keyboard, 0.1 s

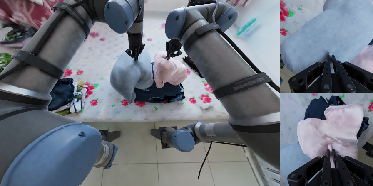R 213 401 453, -9 100 1, 51 5 -86, 10. L -15 391 423, 0 100 0, 77 0 64, 9. Camera 761, 3 92 40, 100 -3 0

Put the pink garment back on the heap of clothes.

R> a1 r6 w2 x10 L> x9
